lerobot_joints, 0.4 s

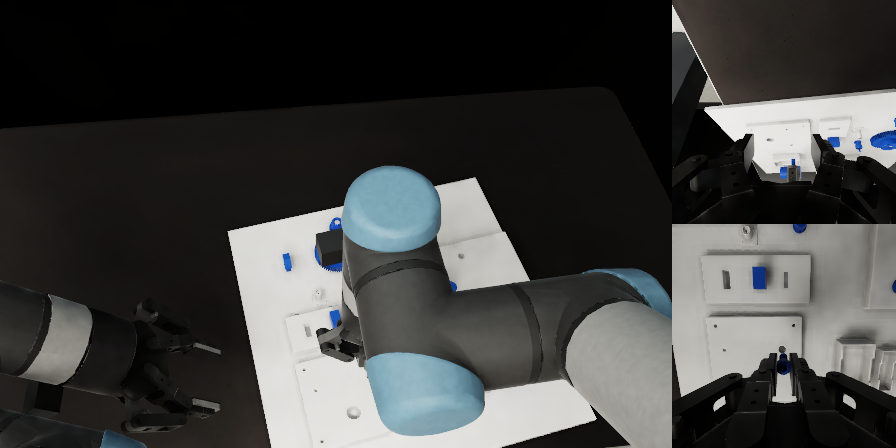R joints -173 -81 123 -132 -90 -6, 435 -58 78, 0 0 -100, 24 -97 0, 12. L joints -194 -81 139 -163 -130 -113, 402 130 98, 5 -67 -74, 100 7 0, 51. Camera 153 -10 755, 57 -1 -82, -2 -100 0
{"right_j1.pos": -172.7, "right_j2.pos": -80.8, "right_j3.pos": 123.4, "right_j4.pos": -132.3, "right_j5.pos": -89.9, "right_j6.pos": -6.5, "right_grip.pos": 14, "left_j1.pos": -193.8, "left_j2.pos": -81.2, "left_j3.pos": 139.3, "left_j4.pos": -163.1, "left_j5.pos": -129.6, "left_j6.pos": -112.9, "left_grip.pos": 61}

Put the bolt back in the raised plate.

{"right_j1.pos": -181.2, "right_j2.pos": -68.9, "right_j3.pos": 104.5, "right_j4.pos": -118.3, "right_j5.pos": -89.9, "right_j6.pos": -15.0, "right_grip.pos": 0, "left_j1.pos": -193.8, "left_j2.pos": -81.2, "left_j3.pos": 139.3, "left_j4.pos": -163.1, "left_j5.pos": -129.6, "left_j6.pos": -112.9, "left_grip.pos": 61}
